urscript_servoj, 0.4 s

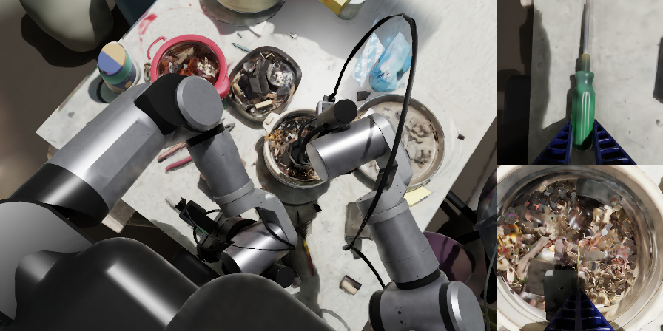R joints -63 -15 51 -78 -49 86 -57, 387 39 81, 13 19 -97, 51 -86 -10, 1. L joints -71 23 -101 -109 71 89 -114, 111 129 19, -18 46 -87, 98 7 -16, 21. Camera 163 44 889, 15 12 -98, 61 -79 0
servoj([-1.0976, -0.2679, 0.8889, -1.3531, -0.8581, 1.4966, -0.9988]) # right
rq_move(252) # right
servoj([-1.2385, 0.4013, -1.7695, -1.9093, 1.2427, 1.5512, -1.9812]) # left
rq_move(202) # left

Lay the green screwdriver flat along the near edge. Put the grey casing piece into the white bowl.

servoj([-1.1239, -0.2769, 0.9538, -1.3129, -0.8953, 1.4328, -0.9845]) # right
rq_move(255) # right
servoj([-1.2374, 0.4003, -1.7707, -1.9045, 1.2415, 1.5486, -1.9788]) # left
rq_move(255) # left
